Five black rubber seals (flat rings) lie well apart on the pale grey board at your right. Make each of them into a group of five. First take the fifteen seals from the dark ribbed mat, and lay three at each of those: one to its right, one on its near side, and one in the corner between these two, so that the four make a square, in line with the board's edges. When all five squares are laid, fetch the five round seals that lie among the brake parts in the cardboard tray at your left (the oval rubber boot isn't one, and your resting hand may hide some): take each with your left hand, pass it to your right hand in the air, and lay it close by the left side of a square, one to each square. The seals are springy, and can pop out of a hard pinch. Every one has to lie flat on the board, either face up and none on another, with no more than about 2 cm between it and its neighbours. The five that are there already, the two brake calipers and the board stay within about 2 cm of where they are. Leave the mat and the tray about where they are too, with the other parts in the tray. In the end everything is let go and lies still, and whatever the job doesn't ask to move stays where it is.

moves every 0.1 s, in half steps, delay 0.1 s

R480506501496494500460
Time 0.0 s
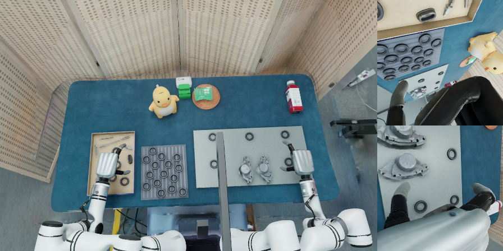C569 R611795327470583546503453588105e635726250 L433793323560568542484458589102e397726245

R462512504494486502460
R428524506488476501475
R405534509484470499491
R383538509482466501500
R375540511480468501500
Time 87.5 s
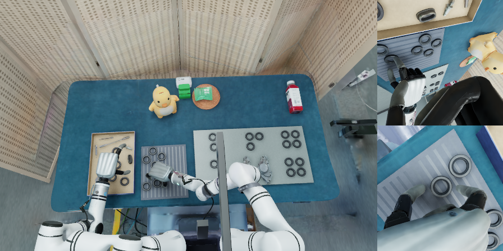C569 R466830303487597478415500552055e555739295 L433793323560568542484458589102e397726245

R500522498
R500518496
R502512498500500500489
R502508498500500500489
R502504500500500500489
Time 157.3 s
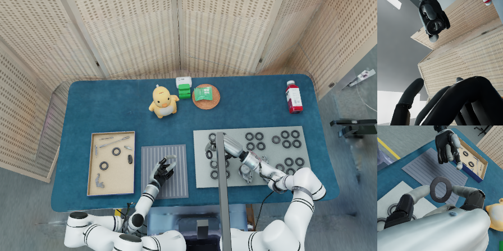C569 R530792329421557478450461577038e611737284 L485798322571462559490578562054e408746254

R606556566493538440500 L367528557488506577500
R603558564493538442500 L367530553487506579500
R599566562493536442500 L365532546487506581500
R591570559491536445500 L363534544487506583500
R579576553493532452500 L364538538487504583500
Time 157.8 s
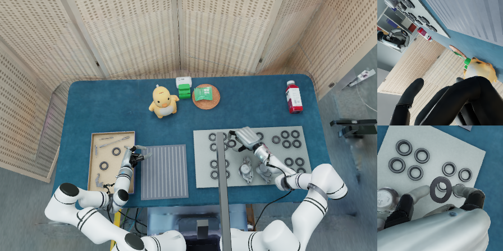C569 R558809346462592497464488593038e617721284 L452807335580527554442559556054e409716273

R568580546494530458500 L366542532487504581500
R542582528496520472500 L373552523487506579500
R523574519497512484500 L381558517488506577500
R510558509498506492500 L407560511490504562500
R498540502 L434560506493504546500e531578514
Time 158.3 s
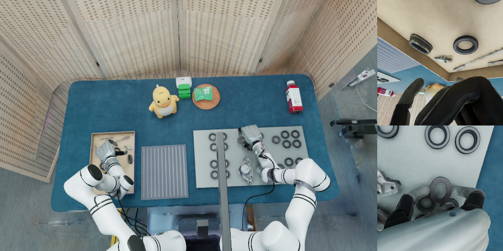C569 R572829355490599499481499598038e608727290 L417821342539581544418509556054e424718287

R496524498498500500526 L464552500495504526500e514564501
R498514498498500500526 L484542499497500510500
R498504500500500500512 L494522500
L500510498
hold
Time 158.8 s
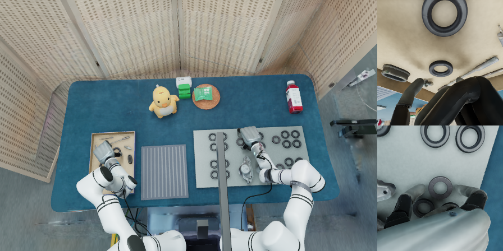C569 R572832355490599498482500598054e607731290 L411829342529586541418500557054e428728288

hold
L502504498
L500504498
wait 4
R500488500 L502512500
R500476500 L502522500
R502462504 L502524498
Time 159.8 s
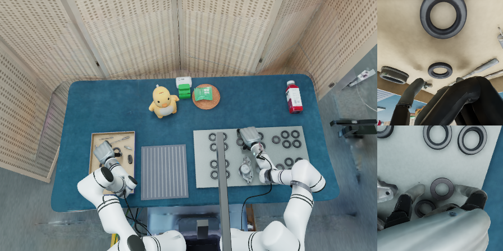C569 R571831354490599498481500598054e607730290 L411830342529587541418500557054e428730288

R502454506 L500516500
R502456506 L500510500500500500488
R502460506 L500506500500500500488
R502470502 L500504500500500500488
R502478504 L500502500500500500492
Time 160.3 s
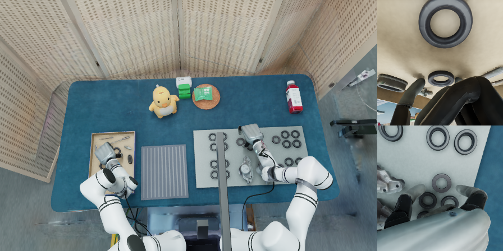C569 R571821355490599498481500598055e609722291 L411834342529587541418500557043e429733288

R502488504 L500502500500500500493
R500494504 L500502500500500500495
L500494500
L500486500
L500442502
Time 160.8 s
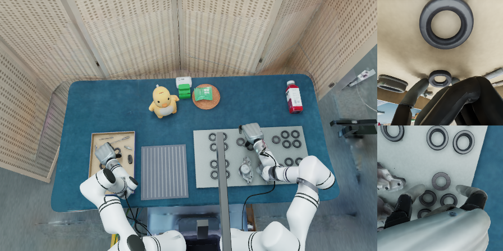C569 R572820355490599498481500598055e609720291 L412834342529587541418500557036e429732288

L498404504
L494428508
L496474504
hold
hold
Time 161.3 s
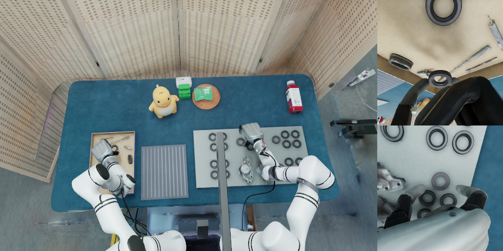C569 R572820355490599498481500598055e610719291 L411821342529587541418500557036e426720289

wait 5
R496488496500498504510 L512484501503496490500
R490476493500496506510 L524468499503492482500
R479464487501490514507 L554458503508484462500
R463458476503486524500 L580456503513476445500
R452454463502480532500 L606458506518476433500
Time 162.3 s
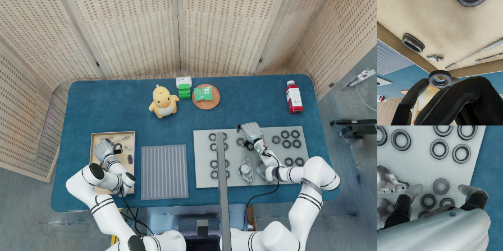C569 R566813352479598498475497597062e614717288 L422813342545574550414519548036e423714287

R440450457502476540500 L618460507520478429500
R437454452504472540500 L628462505522484429500
R435458452506472540500 L632464505524486431500
R429460450505472544500 L632470495524492431500
R423462450505472544500 L637474488524496431500e472592466
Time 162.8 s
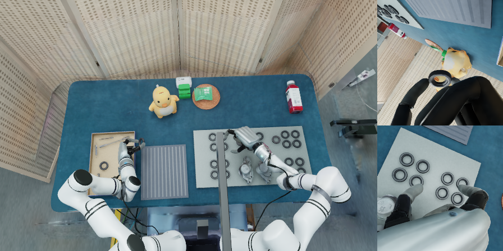C569 R550801342445583491460483590062e620721281 L451804344566528569430557543036e417716281

R423466448505472544500 L632474473522498431500
R419466447505472546500 L632472465524500431500
R421470447505472544500 L625476447522504433500
R419470447506472542500 L622476435520508435500
R427476454504476538500 L608480424515510441500
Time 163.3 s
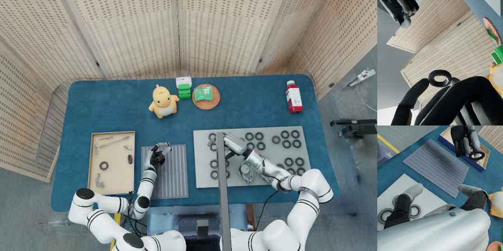C569 R528790328418552476451459577062e612738282 L486795334564465569479578559036e414744268

R434482458504480532500 L601482420515512445500
R446488467503486524500 L580486428510512457500
R454492471501488520500 L566488438508512468500
R469498482501492512500 L544490458505506480500
R477502487502496506500 L534496472503504488500
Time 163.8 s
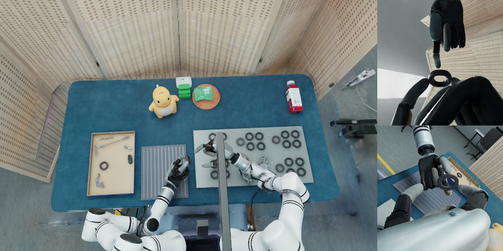C569 R515787321413535466451448570062e601751282 L505791318552438560512574566036e419761256

R488500493 L515498489500502494500
R494500496 L504500496
hold
hold
hold
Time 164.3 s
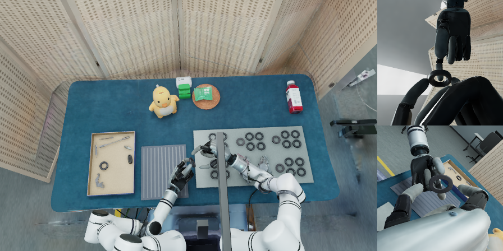C569 R514787320413534465452447569062e599753282 L506790317550437559514573566036e421763255

hold
R488502495
R478508491
R474510491
R478510493
R488506497500500500478
R494504498500500500478
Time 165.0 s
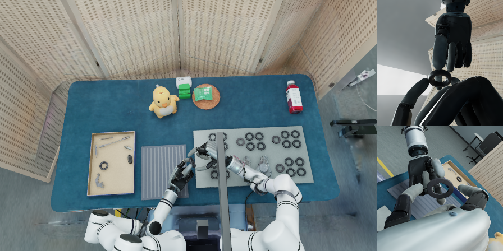C569 R509789318413534465452447569057e596755282 L507790317550437559514573566036e421763255

R496502500500500500484
R496502500500500500493
L500502500500500500528
L500502498500500500528
L500500498500500500512
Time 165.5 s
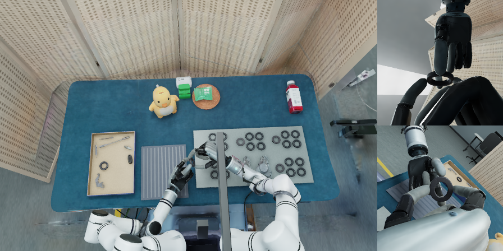C569 R509789318413534465452446569038e596756282 L506791317551437559514573566048e421763255

hold
R510496503 L494502500
R518492505 L490504497
R533486510 L478510495
R541482510 L468516494
